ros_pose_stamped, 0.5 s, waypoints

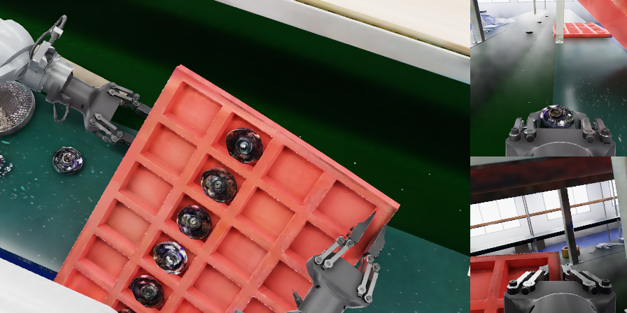R 382 -284 202, 98 -21 -4, -22 -96 -20, 19. L 458 110 31, 4 -91 -40, -100 -5 0, 52. Camera 38 -222 984, 41 17 -90, 39 -92 0
right_pose: {position: {x: 0.3818, y: -0.2844, z: 0.2018}, orientation: {x: 0.706, y: -0.150, z: 0.692, w: 0.005}}
right_gripper: {position: 0.0190}
left_pose: {position: {x: 0.4579, y: 0.1100, z: 0.0312}, orientation: {x: 0.606, y: -0.579, z: 0.394, w: 0.378}}
left_gripper: {position: 0.0524}

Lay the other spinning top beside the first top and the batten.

right_pose: {position: {x: 0.3820, y: -0.2845, z: 0.2018}, orientation: {x: 0.706, y: -0.150, z: 0.692, w: 0.005}}
right_gripper: {position: 0.0000}
left_pose: {position: {x: 0.4528, y: 0.1672, z: 0.0346}, orientation: {x: 0.611, y: -0.575, z: 0.397, w: 0.373}}
left_gripper: {position: 0.0112}
